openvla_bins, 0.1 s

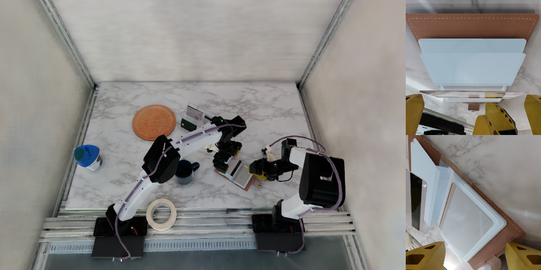R 221 170 1003, -67 33 66, 74 40 54, 49. L 121 119 996, 27 64 71, 55 -71 43, 84. Camera 970, 2 -51 -86

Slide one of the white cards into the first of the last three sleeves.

128 128 128 128 128 128 138 128 128 128 128 128 128 216
